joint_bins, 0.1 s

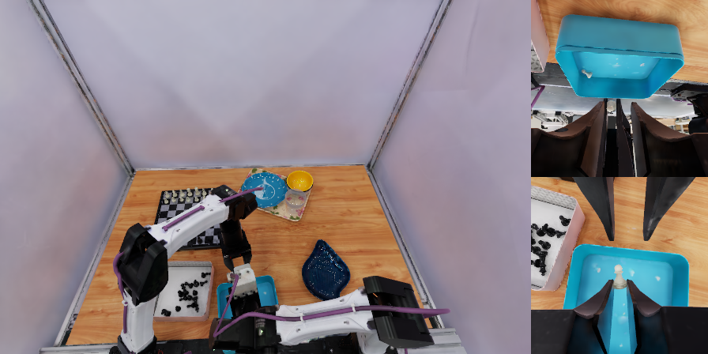R joints 89 93 59 -30 56 61, 131 31 119, 83 22 -51, 26 -97 0, 15. L joints -41 114 98 -83 15 -55, 197 39 134, -30 -9 -95, 26 -97 1, 30. Camera -108 -16 886, 67 -4 -74, -4 -100 1

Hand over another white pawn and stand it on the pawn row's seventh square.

128 128 129 126 127 128 25 128 128 128 128 128 128 90
